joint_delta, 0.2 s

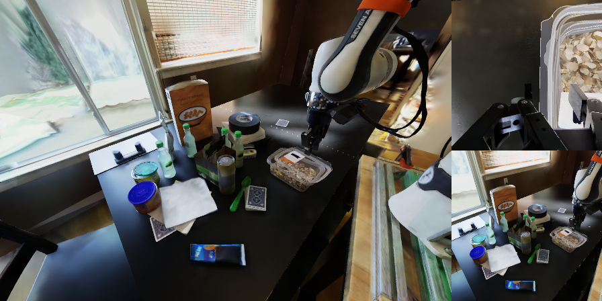R joints -13 5 -12 -165 0 164 -6, 285 -134 102, -10 3 -99, 30 95 0, 45. Camera 253 430 467, 49 -63 -60, -80 -59 -4

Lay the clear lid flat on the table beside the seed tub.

R496517501495515521483501
